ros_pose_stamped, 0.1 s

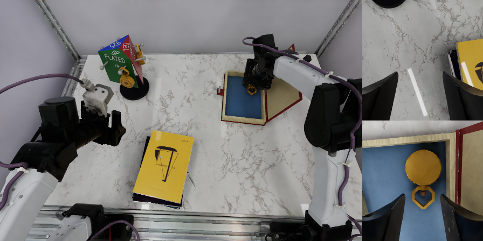R 533 -212 39, 51 -9 -85, -19 -98 -1, 52. L 271 271 166, 74 -24 -63, -32 -95 -1, 66. Camera -3 24 704, 48 7 -87, 5 -100 -5
right_pose: {position: {x: 0.5330, y: -0.2121, z: 0.0394}, orientation: {x: 0.958, y: -0.091, z: 0.270, w: 0.022}}
right_gripper: {position: 0.0521}
left_pose: {position: {x: 0.2710, y: 0.2709, z: 0.1655}, orientation: {x: 0.890, y: -0.148, z: 0.426, w: 0.064}}
left_gripper: {position: 0.0662}

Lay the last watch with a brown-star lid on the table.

right_pose: {position: {x: 0.5299, y: -0.2123, z: 0.0266}, orientation: {x: 0.962, y: -0.091, z: 0.257, w: 0.023}}
right_gripper: {position: 0.0510}
left_pose: {position: {x: 0.2690, y: 0.2692, z: 0.1608}, orientation: {x: 0.894, y: -0.152, z: 0.415, w: 0.070}}
left_gripper: {position: 0.0664}
